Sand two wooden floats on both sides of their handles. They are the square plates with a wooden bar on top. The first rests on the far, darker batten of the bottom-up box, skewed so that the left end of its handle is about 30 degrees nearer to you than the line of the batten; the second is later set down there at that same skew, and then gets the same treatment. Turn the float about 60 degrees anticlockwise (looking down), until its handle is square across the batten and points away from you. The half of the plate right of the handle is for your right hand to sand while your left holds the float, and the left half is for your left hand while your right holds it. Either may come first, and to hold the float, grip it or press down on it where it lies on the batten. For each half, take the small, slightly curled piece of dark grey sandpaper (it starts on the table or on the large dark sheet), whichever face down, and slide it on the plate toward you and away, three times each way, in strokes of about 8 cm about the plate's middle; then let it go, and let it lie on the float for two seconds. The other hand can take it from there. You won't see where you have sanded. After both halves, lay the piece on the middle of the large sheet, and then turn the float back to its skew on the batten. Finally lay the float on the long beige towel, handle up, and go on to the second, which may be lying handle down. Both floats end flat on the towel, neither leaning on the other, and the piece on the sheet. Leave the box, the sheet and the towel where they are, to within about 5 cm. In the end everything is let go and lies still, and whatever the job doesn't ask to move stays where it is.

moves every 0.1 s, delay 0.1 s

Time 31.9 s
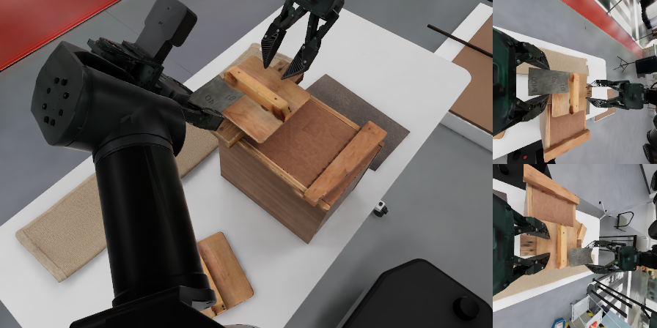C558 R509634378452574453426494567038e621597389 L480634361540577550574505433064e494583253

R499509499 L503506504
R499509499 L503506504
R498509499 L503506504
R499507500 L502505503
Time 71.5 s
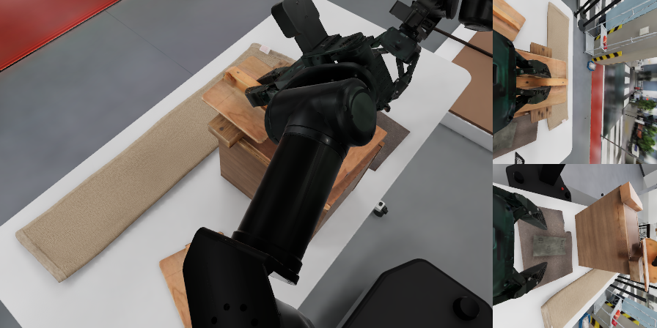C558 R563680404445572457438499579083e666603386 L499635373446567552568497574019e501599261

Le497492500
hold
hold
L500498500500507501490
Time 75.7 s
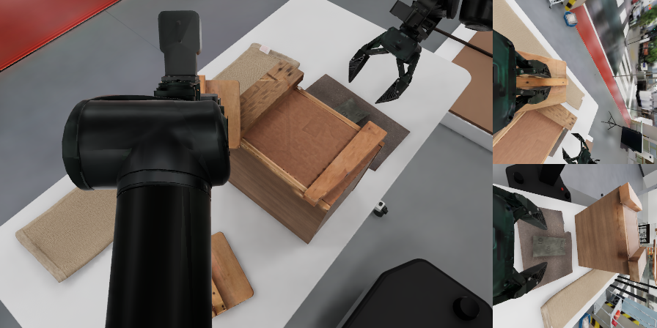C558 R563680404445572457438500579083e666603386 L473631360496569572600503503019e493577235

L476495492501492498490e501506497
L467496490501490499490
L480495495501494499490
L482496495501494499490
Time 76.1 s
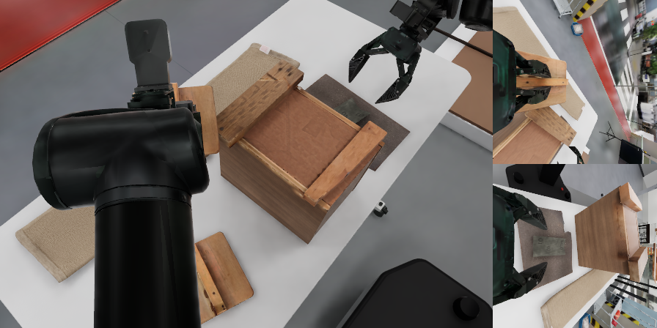C558 R563680404445572457438500579083e666603386 L463632356489570570599502514019e493578233

L475497493501491499490
L468498490501490499490
L469502490501490499490
L469506490500489499490
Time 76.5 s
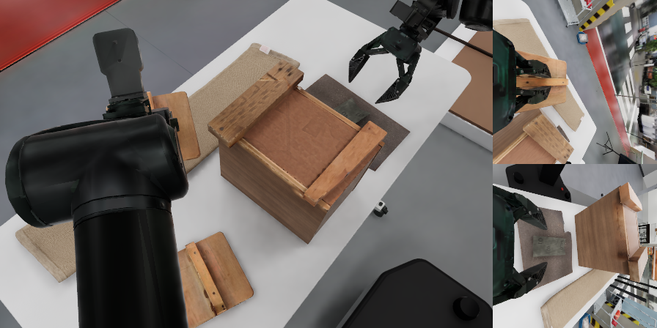C558 R563680404445572457438500579083e666603386 L451633351479571568596502528019e493579233

L473507492500490498490
L476511494501492498490
L476515495501492499490
L478517494500492499490
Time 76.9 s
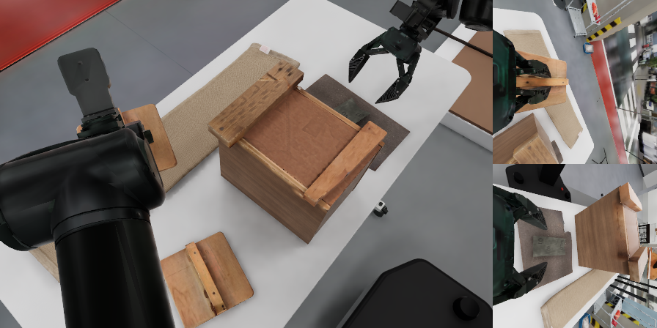C558 R563680404445572457438500579083e666603386 L439640347471572563591501541019e493581234

L481520496501492499490
L481524496501492499490e503516506
L482528495500492499490
L482526496501492499490
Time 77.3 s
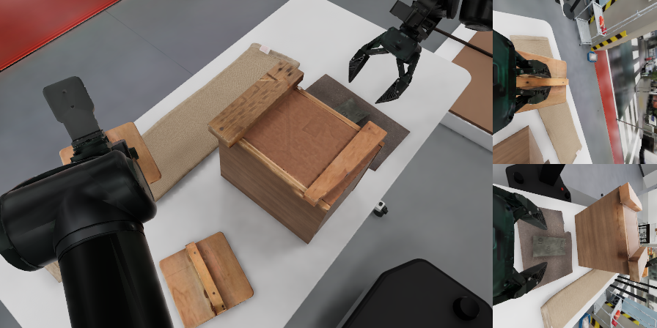C558 R563680404445572457438500579083e666603386 L431651343464573558586501551019e494586237

L482525497501492499490
L481526496500492499490
L490514500501496499490
L489515499501495499490
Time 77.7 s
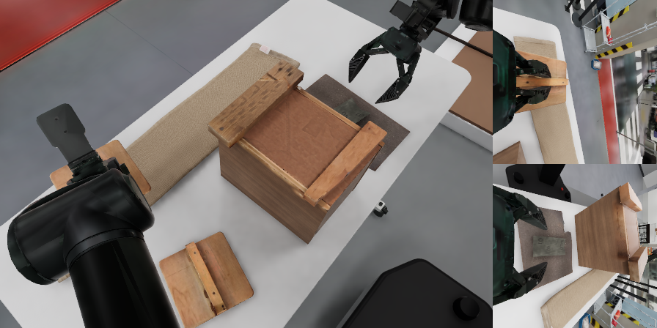C558 R563680404445572457438500579083e666603386 L424661340459574554580501559019e495590241

L484520498501493499490
L481527495500492499490
L489516499501495499490
L491516500501495499490
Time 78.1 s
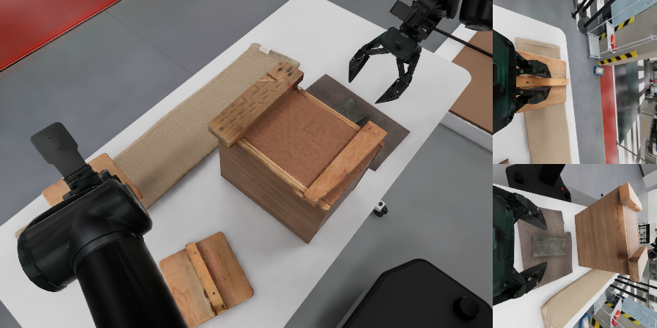C558 R563680404445572457438500579083e666603386 L417670337455575549574501567019e496594246

L487521500501493499490
L485526498500492499490
L490523500501496499490
L496519503
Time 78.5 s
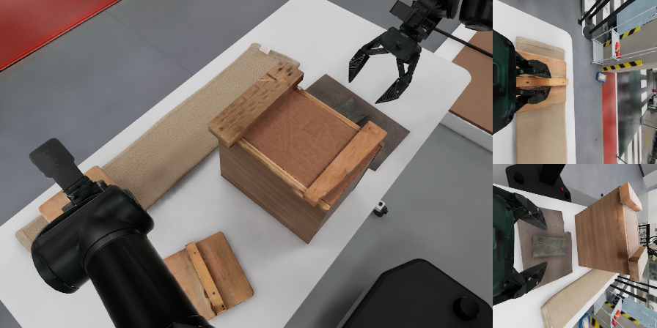C558 R563680404445572457438500579083e666603386 L412680336451575545569501573019e498597253

L497515502
L498512503
L498509503
L499506504
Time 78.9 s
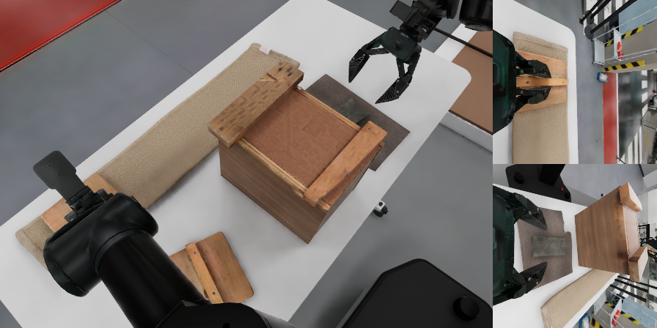C558 R563680404445572457438500579083e666603386 L410686336451575545569501573019e500599258

L500505504
L500504505
L500505505
L499505504
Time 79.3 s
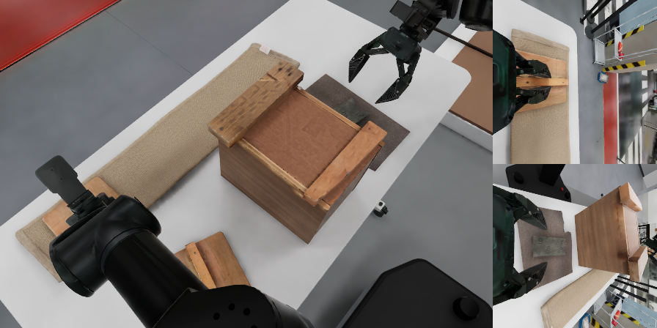C558 R563680404445572457438500579083e666603386 L410689335451575545568501573019e502599262

L499502504
L500499504
L501499503
L502499503
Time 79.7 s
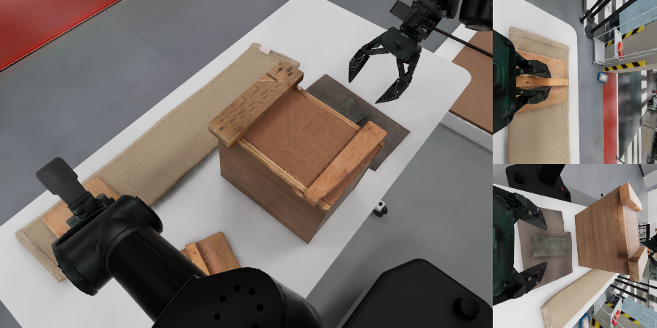C558 R563680404445572457438500579083e666603386 L409689336451575545568501573019e503600265

L502499504
L502499504
L501499503
L501499503
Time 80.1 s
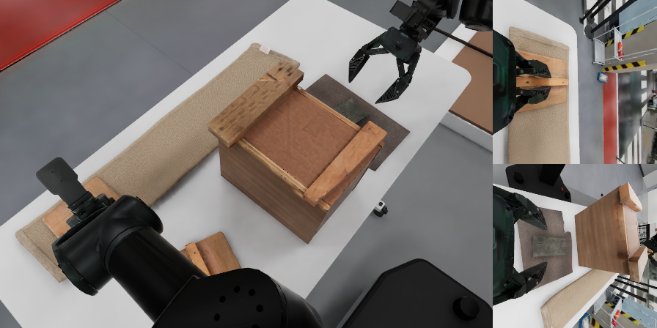C558 R563680404445572457438500579083e666603386 L409689336451575545568501573019e503600264

L501499503
L501499502
hold
hold
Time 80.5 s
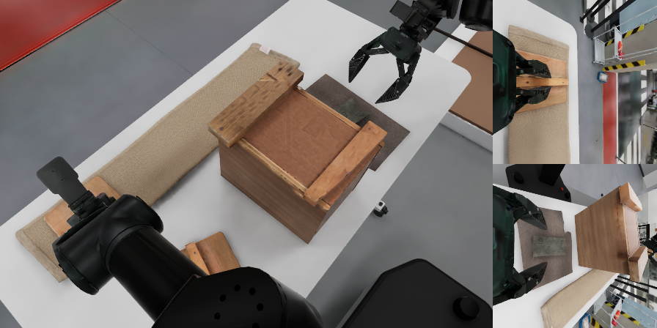C558 R563680404445572457438500579083e666603386 L410689337452575546569500573019e503600265

L499499500500500500540
L499498500500500500540
L502490497500499500540
L505482495500500500529
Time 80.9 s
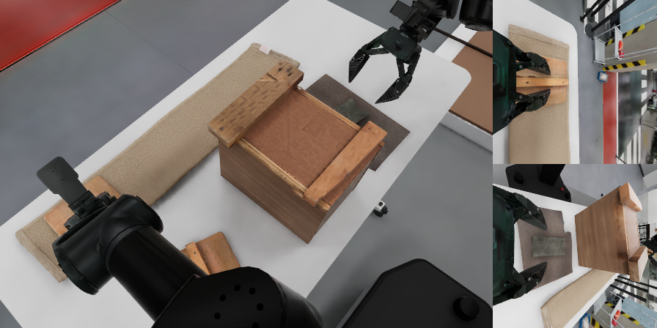C558 R563680404445572457438500579083e666603386 L410688336451575545568500573053e502599259

L518471486500501500516
L531466479500502500509
L536477478501505501500
L536492482501506501500
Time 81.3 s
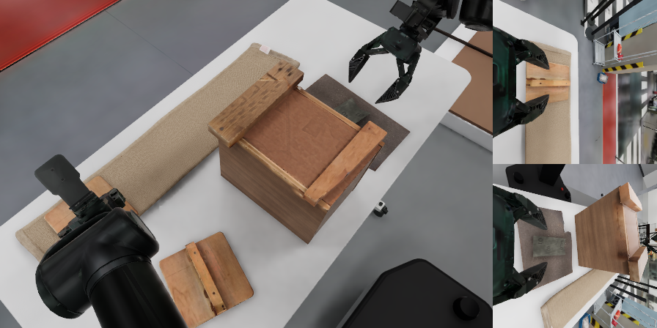C558 R563680404445572457438500579083e666603386 L418676328451574546569500572069e498597238

L537502482500506500500
L534502482501506500500
L533502481501505500500
L534504480500505500500
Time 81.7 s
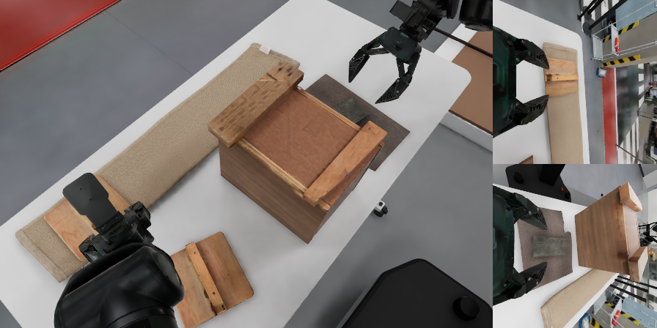C558 R563680404445572457438500579083e666603386 L432677321455574551574500567070e500596222

L524502486500504500500
L524502486500503500500e508498478
L529502484501504501500e510496474
L533503480500505501500
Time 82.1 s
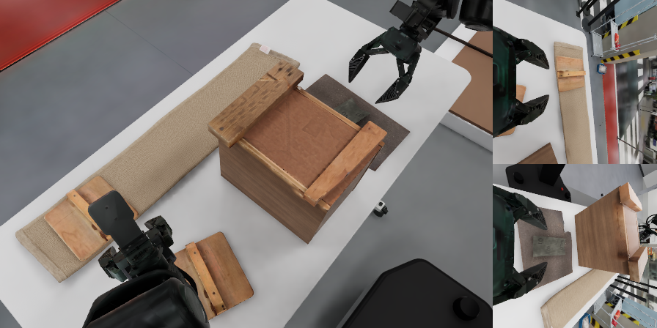C558 R563680404445572457438500579083e666603386 L443677315457572554578500563070e503594211

L524504485500504500500
L524503486500504500500
L530504482500504500500
L535505479500505500500
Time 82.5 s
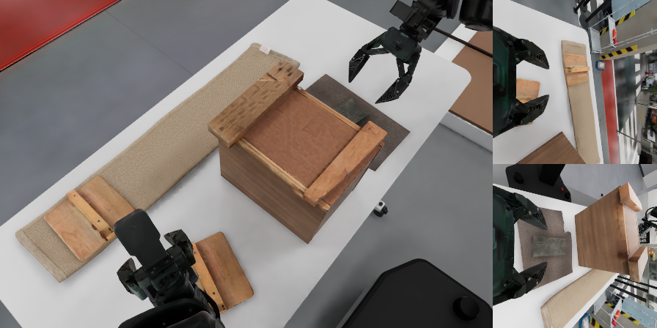C558 R563680404445572457438500579083e666603386 L453676309459571557581500558070e506590203

L525505485499504500500
L525505485499504499500
L530503483500504500500
L534505479500505500500
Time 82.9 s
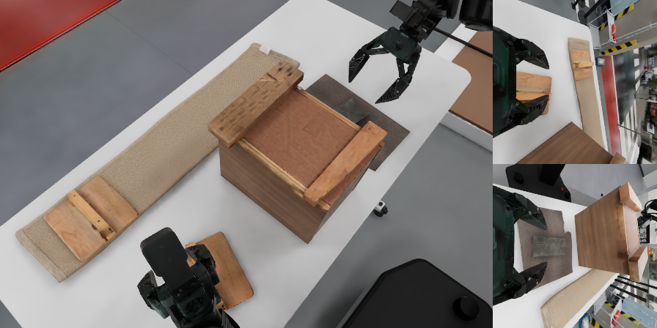C558 R563680404445572457438500579083e666603386 L463677303462571559584500554070e508584196

L527506484500504499500
L521505486499503499500
L519503488500503500500
L518503489
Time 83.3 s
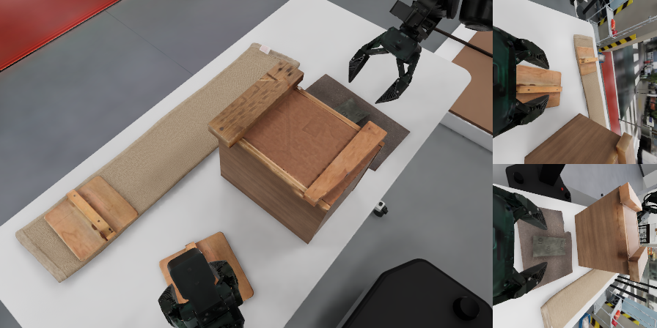C558 R563680404445572457438500579083e666603386 L471677298464570562587500550070e511579192

L516504490499502499500
L513503492
L510502494
L509502495500501500500
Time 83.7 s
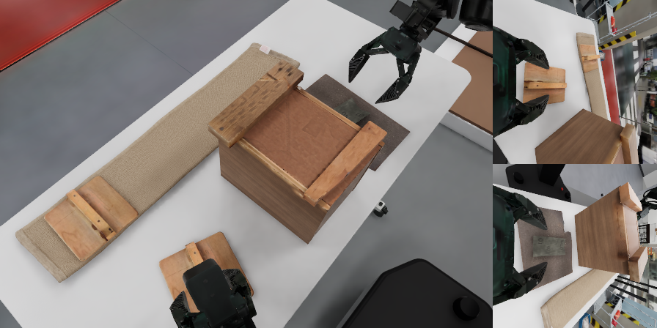C558 R563680404445572457438500579083e666603386 L476678295466571562587500548070e512576190

L508502495
L508502494500502500500
L509502494
L506502496
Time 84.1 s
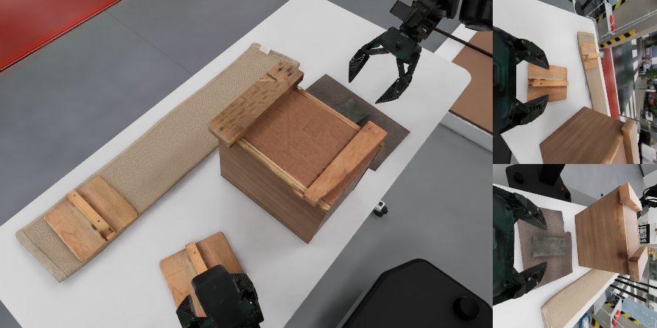C558 R563680404445572457438500579083e666603386 L479678294467570563588500547070e512575189

L504502498
L501502499
L501502499
L501502498
L501502498
hold
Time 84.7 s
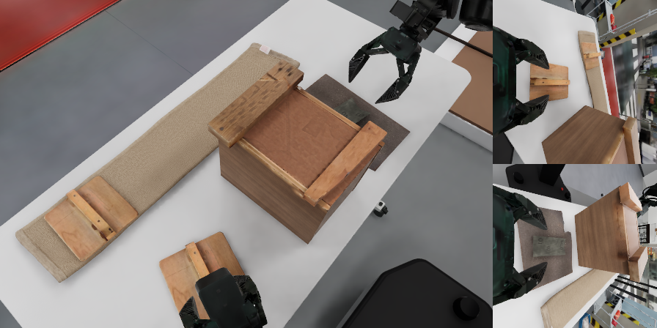C558 R563680404445572457438500579083e666603386 L480678293467570563589500547070e513574189

hold
hold
L496508508500500500474
L492516516500501500474
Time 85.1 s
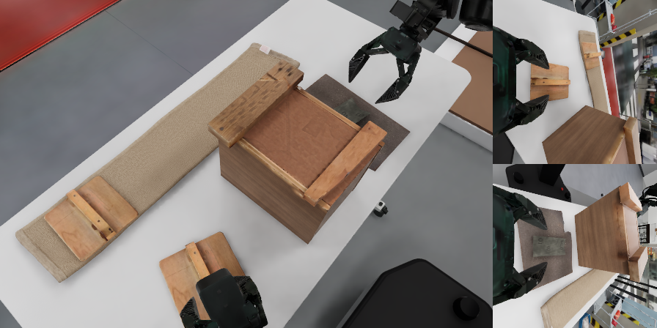C558 R563680404445572457438500579083e666603386 L480680294467571562589500546065e512577190

L489517520500501500479
L488512518501500500492
L491509515
L494505508
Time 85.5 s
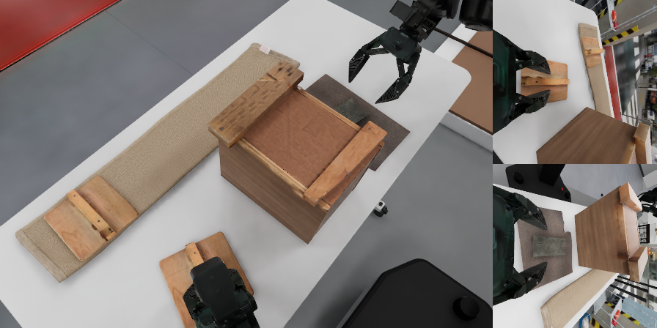C558 R563680404445572457438500579083e666603386 L477686300468571563589499546045e510584193

L496505504
L496507503
L498508504
L499508503
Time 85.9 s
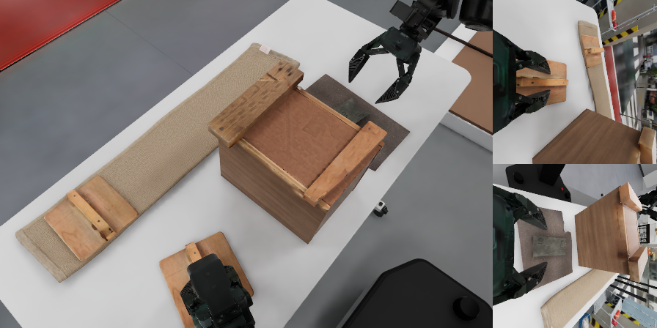C558 R563680404445572457438500579083e666603386 L475689302467570563589500546045e510587195

L500508502
L500508501
L500508501
L500506501
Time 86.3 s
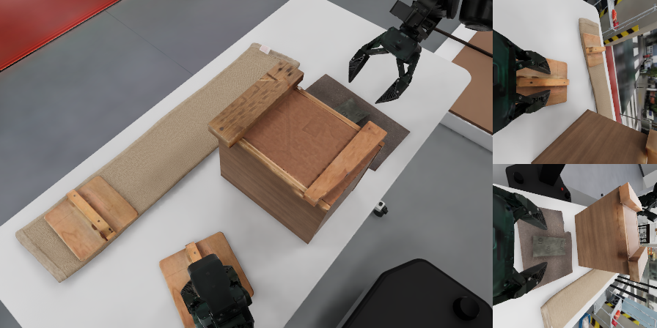C558 R563680404445572457438500579083e666603386 L475692303467570563589500546045e510590196

L500503500
hold
hold
hold
L500500500500500500460
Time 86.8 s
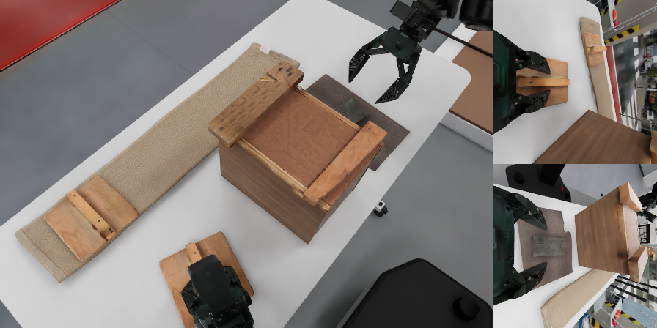C558 R563680404445572457438500579083e666603386 L475692303468570563589500546045e510590197

L500500500500500500460
L500500500500500500465
L500500500500500500482
L500500500500500500482
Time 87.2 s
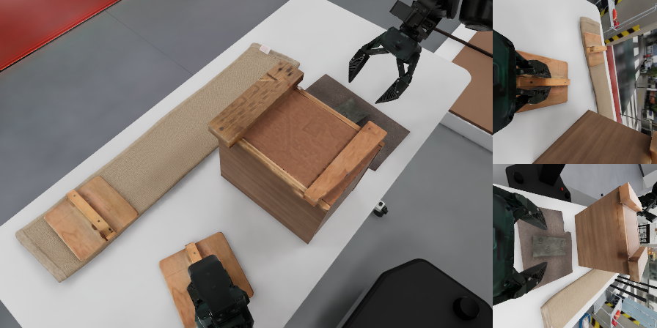C558 R563680404445572457438500579083e666603386 L475692303468570563589500546019e510588196

L500500500500500500482
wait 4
L498475500
L497451499
L491435508501506502490
L491437514501511502490
L489436516502512502490
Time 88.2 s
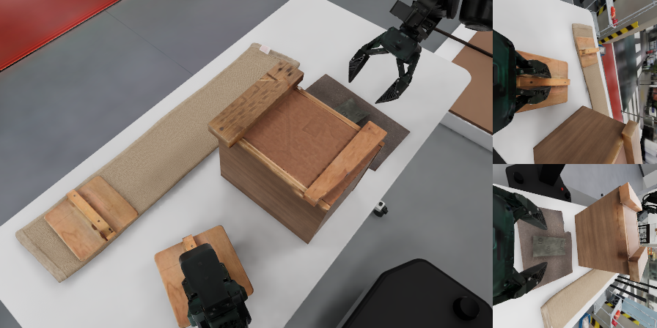C558 R563680404445572457438500579083e666603386 L475674303474572564592499539019e510579192

L488435518502513502490
L487435517502513502490
L487434518502512502490
L487435518501512502490
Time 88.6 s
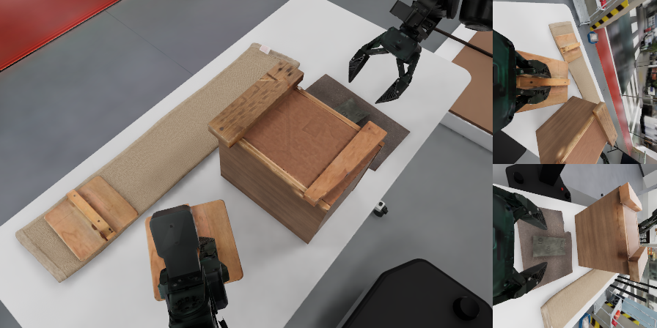C558 R563680404445572457438500579083e666603386 L472651308487572568598499521019e510572192

L487436519502512502490
L493444525503512502490
L499453529502511502490
L509469534502508501490
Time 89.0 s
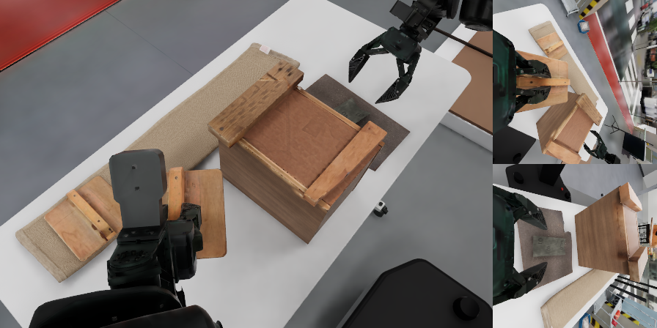C558 R563680404445572457438500579083e666603386 L471632315499572569600499503019e506574197

L512478536503505502490
L513487530503504501490e489519523
L514491530502504501490e490520524
L518495532502504500490
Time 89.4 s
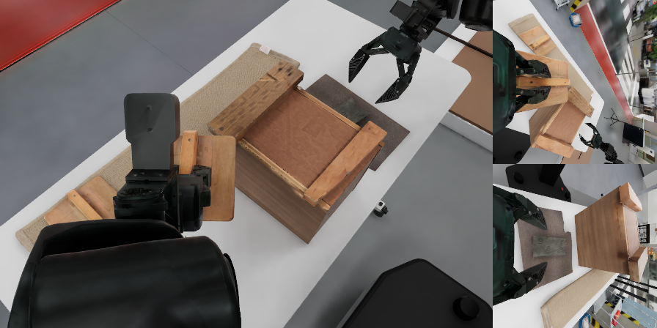C558 R563680404445572457438500579083e666603386 L476627328502570571600501497019e501581207

L520497534502505501490
L512497523501503501490
L513498523501503500490
L515498528501503500490
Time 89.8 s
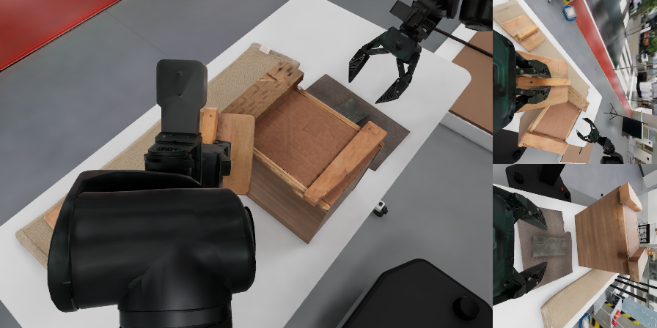C558 R563680404445572457438500579083e666603386 L482627338505569572600501492019e498586217

L520498533502504501490
L513498523501503501490
L513498522501503500490
L514498528501503501490
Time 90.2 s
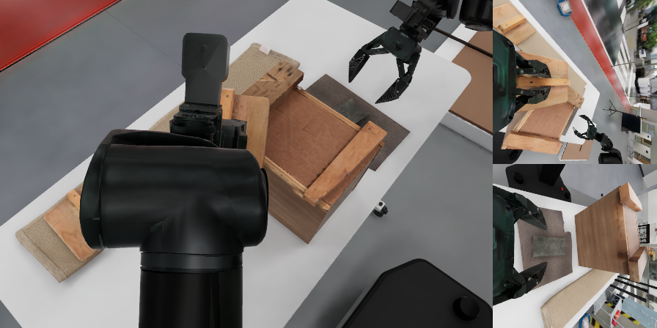C558 R563680404445572457438500579083e666603386 L488627349508569572599502488019e496589226

L520499533501504501490
L514499522
L513499522501503500490
L514500527501503500490
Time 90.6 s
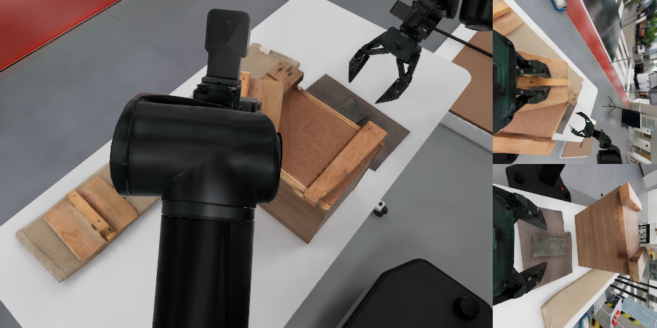C558 R563680404445572457438500579083e666603386 L493627359510568572599503484019e496592236

L519500529501504500490
L512499519
L506505512
L505511510501501501490
